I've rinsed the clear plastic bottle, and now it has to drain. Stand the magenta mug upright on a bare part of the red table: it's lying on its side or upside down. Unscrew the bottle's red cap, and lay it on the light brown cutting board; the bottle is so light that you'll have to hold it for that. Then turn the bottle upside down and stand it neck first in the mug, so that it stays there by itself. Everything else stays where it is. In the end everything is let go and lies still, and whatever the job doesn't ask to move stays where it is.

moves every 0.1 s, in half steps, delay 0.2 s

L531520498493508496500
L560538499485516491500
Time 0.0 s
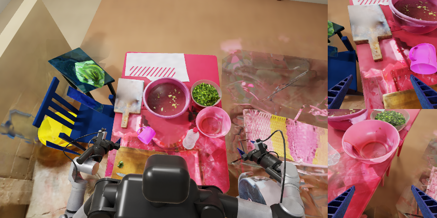C565 R629785322465560572590500544104e619702230 L424785338528559576595497467104e396757224

L588556498480524489500
L603566498476528488500
L609570496474528486500
L605568497476528486500
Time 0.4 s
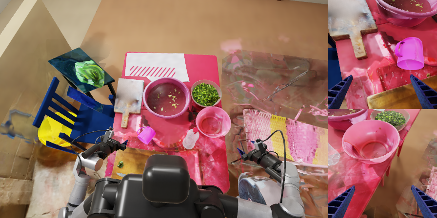C565 R629785322465560572590500544104e619702230 L441796337544566562588484454104e395760233

L586556496480524489500
L568546499483518490500
L537524501490508494500
L511508501
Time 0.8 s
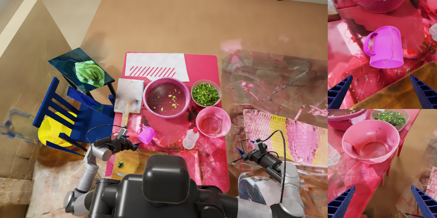C565 R629785322465560572590500544104e619702230 L459808336559569542577469444104e396764245

hold
hold
hold
L510510506505502503500
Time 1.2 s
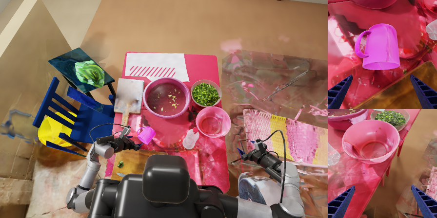C565 R629785322465560572590500544104e619702230 L460809337559569541576468444104e398765248

L519520510510502506500
L531534517509502504500
L540546525507502502500
L540546527
L538542525
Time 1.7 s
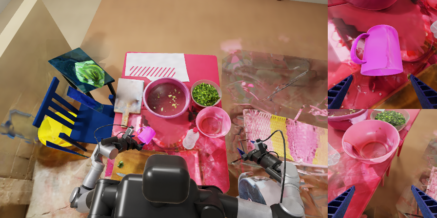C565 R629785322465560572590500544104e619702230 L466816340557568545577474441104e402768250

L526530520
L518518512
L508508506500500500464
L505504503500500500464
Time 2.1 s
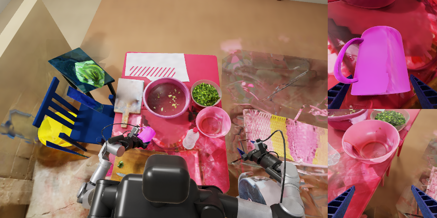C565 R629785322465560572590500544104e619702230 L472822344558568545577474441104e407772253

L501502502500500500478
L500502500500500500479
L500502500500500500479
hold
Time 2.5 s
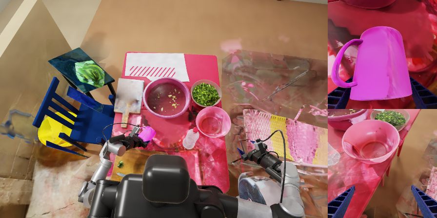C565 R629785322465560572590500544104e619702230 L472822345558568545577474441090e408772254

L500490500
L500478500
L503462503489488497490
L503454505478478495490
L512454507467472492490
L515460509458464490490
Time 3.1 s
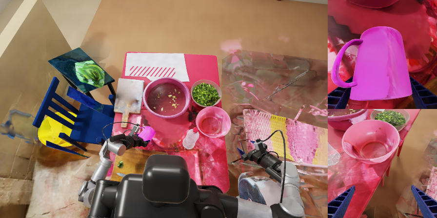C565 R629785322465560572590500544104e619702230 L473817344555572542581467451090e409772258

L515462511456462491490
L515464509456462489490
L513470509456460489490
L512474507454460489490
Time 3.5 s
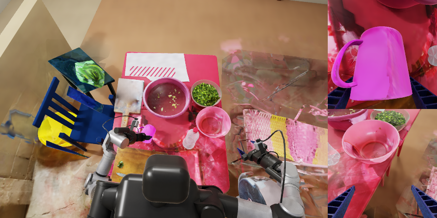C565 R629785322465560572590500544104e619702230 L475811344550581530586450490090e415772269

L514478507454462489490
L514480507454462489490e506474556
L514484507454460489490e497470550
L508492506455462493490
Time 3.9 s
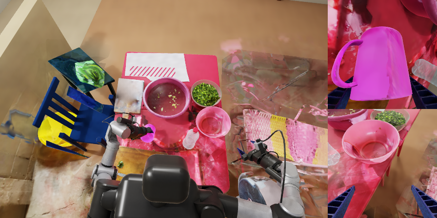C565 R629785322465560572590500544104e619702230 L479806345551585515578447535090e422770280

L511496503452462490490
L514498505451460488490
L514504505454460489490e495476528
L516506504454460489490e486476526
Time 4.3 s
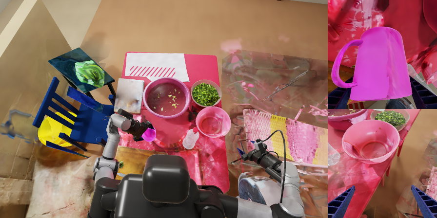C565 R629785322465560572590500544104e619702230 L481806345554584500559463572090e423766288

L507514504452462492490
L511512503452462490490
L511508503463468491490
L507506504474478494490e490488511
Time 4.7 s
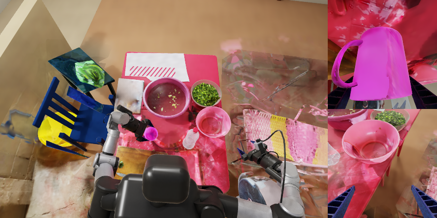C565 R629785322465560572590500544104e619702230 L484808346562577488532490594090e424762293

L505500503486488495490e486488508
L494502502
hold
hold
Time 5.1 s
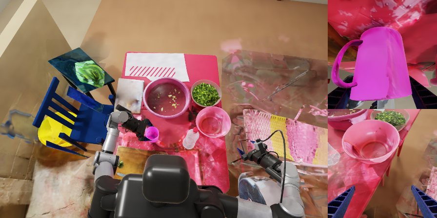C565 R629785322465560572590500544104e619702230 L485809346566574485522500598090e424761294

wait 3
L500514500
L499528502
L499528498
L501520498
L503512497500502500515e491492504
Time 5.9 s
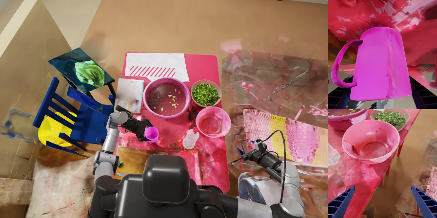C565 R629785322465560572590500544104e619702230 L485812347566574486521500598090e424761294

L503508497498502501515e487490505
L498504501499500502512
hold
hold
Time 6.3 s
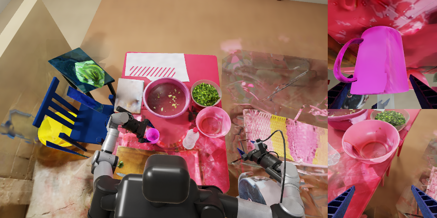C565 R629785322465560572590500544104e619702230 L485814346566574485522501598103e423760294

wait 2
R467474500507502502500 L486482502
R432448501516506506500 L472462505
R404436498520506507500 L456436514
R394432499523508508500 L448420516
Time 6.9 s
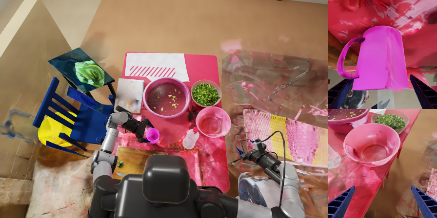C565 R623780322466555576591500541104e617701223 L482811346565574484522501598103e420759295

R383450502525508510500 L455430516e454460512
R378468501527508509500 L466448511e457462509
R374494500525506510500 L480478503
R376512501526506512500 L496494501
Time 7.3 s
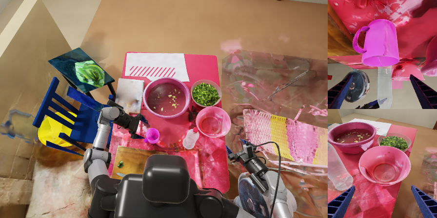C565 R601770322470539587594497534104e609708206 L473797349566574485521501598103e414753297

R383534502526508512500
R387550503524508512500 Le484486502
R397562502521506511500 Le482484501
R410570503519506510500 L498502499
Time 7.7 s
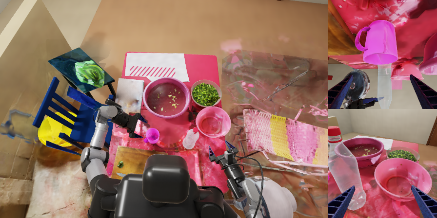C565 R578777322473520594596497528104e596730196 L473796349566573485522500598103e411751297

R422580502517508510500
R428582500515506509500
R436580500512506507500
R442572501512506507500 Le484484502
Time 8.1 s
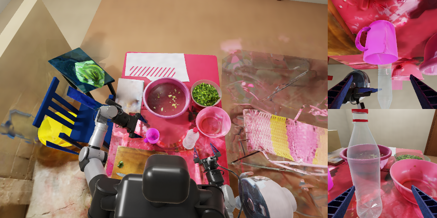C565 R560792322476506597597498524104e574753194 L472796349566574485522501598103e409749298

R469542500505504505500 Le484484502
R492516500
hold
hold
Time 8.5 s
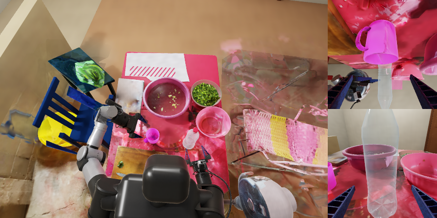C565 R553802322479500598598500521104e560762197 L472796349565574485522501598103e408748298

hold
hold
hold
hold
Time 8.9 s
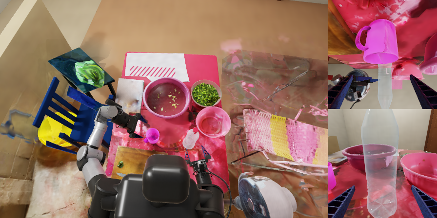C565 R553802322479500598598500521104e560762197 L472796349566574485522501598103e408748298

hold
R497502511
R493504522
R486504543
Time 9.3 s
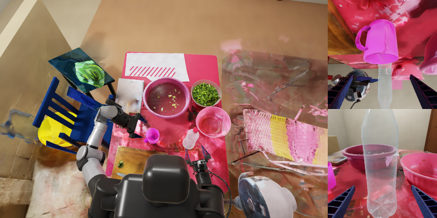C565 R553802323479500598598500521104e560763198 L472796349566574485522501598103e408748298

R480506557
R481500561502498501494
R484500558501498502494e520526544
R490500540500500500491
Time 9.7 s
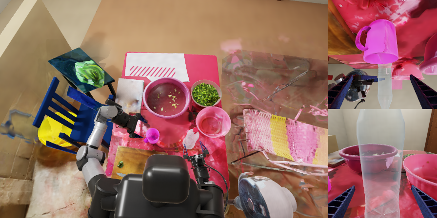C565 R550802333479500598598500521102e561767204 L472796349566574485522501598103e408748298

R491500521500500500493
R498504509500500500460
R497502505500500500460
R499500502500500500472
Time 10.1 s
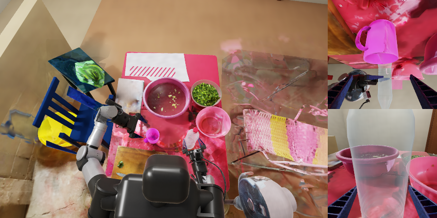C565 R549803339479500598598500521079e563770209 L472796349566574485522501598103e408748298

R501500502500500500478e511498501
R500500500500500500478e511498501
R498500499499498502478
hold
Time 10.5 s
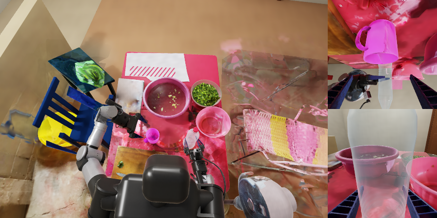C565 R549803340479500598598499521073e564770210 L472796349566574485522501598103e408748298

hold
hold
R500490500499500498490 L514480492513514501483
R499480498 L530460482523526500483
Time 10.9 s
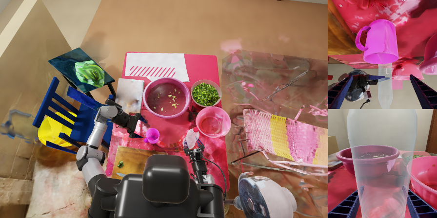C565 R549803340479500598598500521073e566769210 L472796349566574485522501598103e408747298

R496468493498490492490 L550436470535540499460
R493464487496484485490 L561422463544550501467
R489466480495474472490 L568414460548554500481
R483474473491466467490 L566414460548554500500e504456530
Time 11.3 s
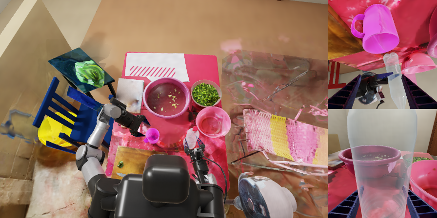C565 R548797339473503596596494527073e575765209 L482784344562577486547479586059e408745300

R484478471490464463490 L566414460548554500500e509446535
R480478472490462463490 L565416462548554502500
R482480472490462463490 L567416462548554500500
R482480472490462463490 L568414461548552500500
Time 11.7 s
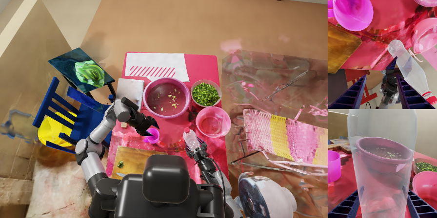C565 R546793333453520586581473551073e599750215 L495765336557582490574454549055e411736306

R484486477492472471490 L566416460546550501500e541430537
R487488483495480481490 L566418460546552501500e542422534
R493494489496490491490 L551436472537540501500
L541450477527532499500
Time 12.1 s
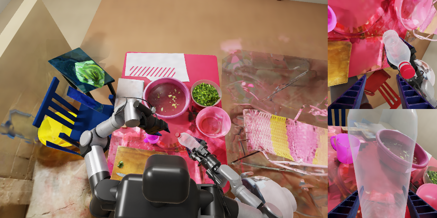C565 R543790328442536573561460568073e615732226 L509748328554584498584446501055e419725313

L519476487515516500500
L505494497e501484502
Le494488500
hold
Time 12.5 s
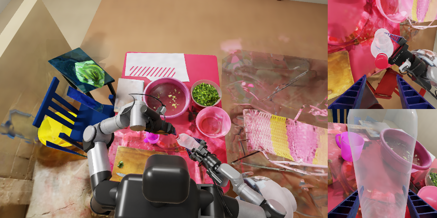C565 R543790328442537572560460569073e616729229 L515741324555584501583446483055e424718316

hold
hold
L507508502
L513518503
L523532502
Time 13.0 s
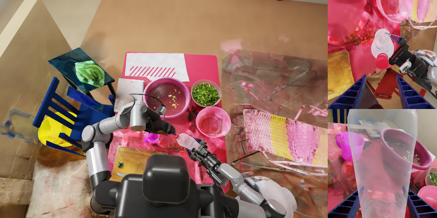C565 R543790328442538572560460569073e617728229 L515742325554584501583447483055e424718316

L530542505498502501500
L525538502496502501492e511506501
L518530499498500501492e504502501
L511518501501498502493
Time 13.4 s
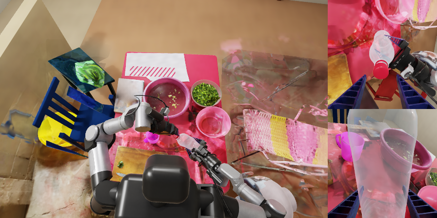C565 R543790328442538572560460569073e617728229 L520749325555584500582446482052e426720316

L508512500
L506508500500500500466
L504504501499500498467
L502504499498500499482
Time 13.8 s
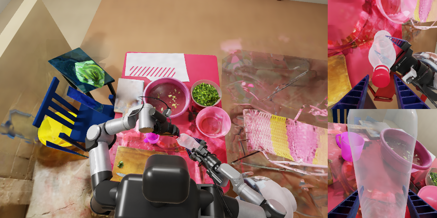C565 R543790328442538572560460569073e617728229 L522752326554584501583447483032e427720316

L502502499498500501484
L502500499500500500484
L502500499500500500484
hold
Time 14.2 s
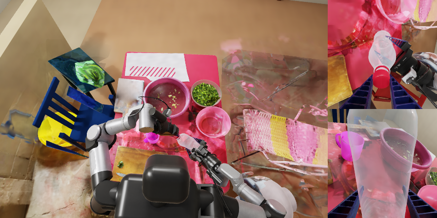C565 R543790328442538572560460569073e617728229 L522752326554584500583447483029e427721316

L500500500475464500490
L500500500452426500490
L500500500446416498490
L500500500446418498490
L498500501452426500490
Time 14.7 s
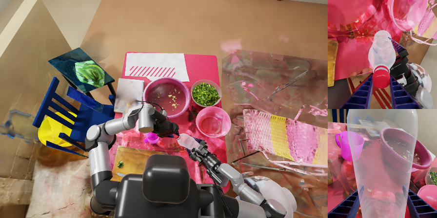C565 R543790328442538572560460569073e617728229 L522752326554584500579449536029e426721316

L498498501456432499490
L498498501456432499490e499518496
L498498501456432499490e501518498
L498494501456434499490
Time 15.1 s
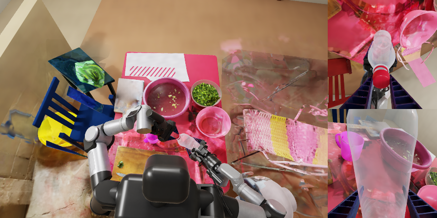C565 R543790328442538572560460569073e617728229 L521752326554584500543473586029e425723315

L498494501458434498490
L497494503458432498490
L497492503456432499490
L492488502461440500490
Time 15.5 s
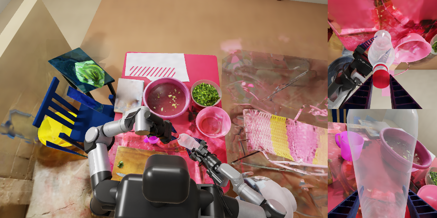C565 R543790328442538572560460569073e617728229 L521751325555584500493505600029e424724315

L490484503467446500490
R502502501 L485472504479464499490
R506506500 L479462506490480501490
R506506500 L485474506496490501490
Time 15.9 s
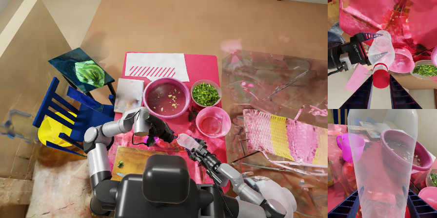C565 R542789327441537572560460570073e617728229 L519748325555584499457529585029e423723315

R504504501 L495492503
hold
L497498503
L497498503
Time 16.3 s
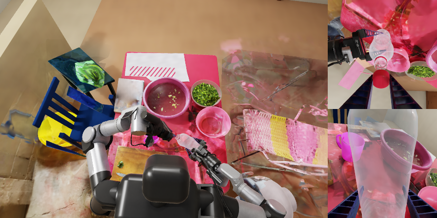C565 R543790328442537572560460569073e617728229 L517745325555584500453531583029e422721315

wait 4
L471502483502500506490
L443506465501500512490
L433528458500500516490
L433548456499500519490
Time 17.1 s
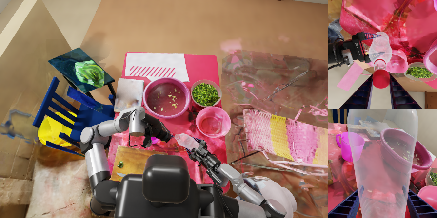C565 R543790328442538572560460569073e617728229 L511746322551586500451528583029e419720314

L435576455499500521490
L437596457500502523490e457508478
L436608453498502525490e461508479
L436610455498500525490
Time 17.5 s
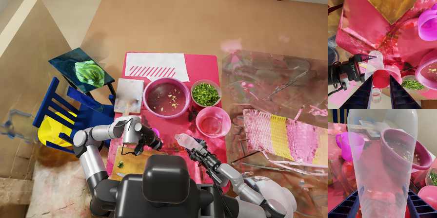C565 R543790328442538572560460569073e617728229 L498760314538593500448521583029e411722310

L440610452498502525490
L438610452498502525490
L438610452498500525490
L437608450496500526490
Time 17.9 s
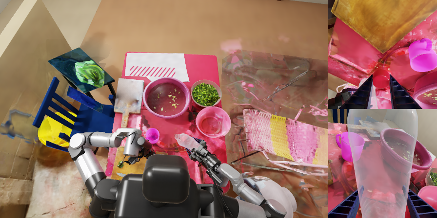C565 R543790328442538572560460569073e617728229 L485782306520598501445510583029e406727306

L446606452496502524490
L452606457497502519490
L469602467497500513490e496542476
L483598475496500507490
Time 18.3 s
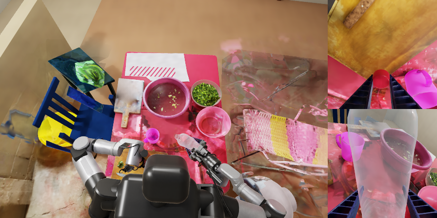C565 R543790328442538572560460569073e617728229 L473804298504600502444501583029e404736302

L492582486
L496568491
L498546494
L498528494
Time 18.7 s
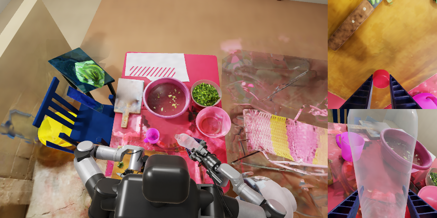C565 R543790328442538572560460569073e617728229 L471821296501600501444500583029e404743298

L503514495500500500520
L503508495500500500520
L501504496498500501514
L501502496
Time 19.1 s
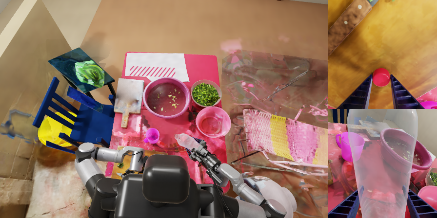C565 R543790328442538572560460569073e617728229 L471825296500600501444500583046e404745297

L503502497
hold
hold
hold
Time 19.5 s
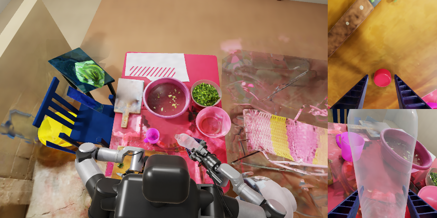C565 R543790328442538572560460569073e617729229 L471825296500600500444500583048e404745297

R494492502509494494490 L500484500
R489484505517490485490 L500468500
R477470508530484473490 L493448520506500492500
R468458511542478464490 L485436537512500484500
R462452512546476461490 L473438565520500474500
